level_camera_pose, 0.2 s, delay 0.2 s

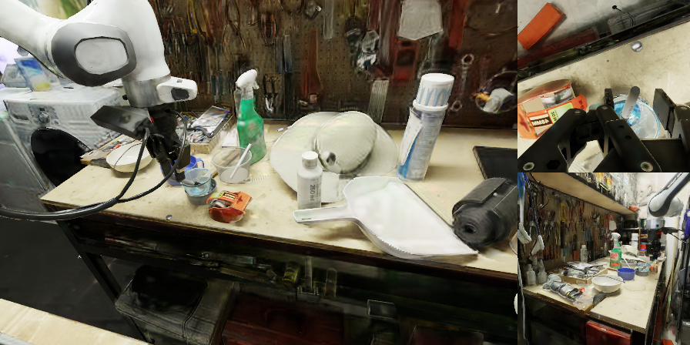R -222 332 508, -1 100 -4, -80 2 59, 43. Camera 447, -4 56 83, 100 8 0
R445583377499600496420502559043

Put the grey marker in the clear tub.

R445587378500600499418500558003
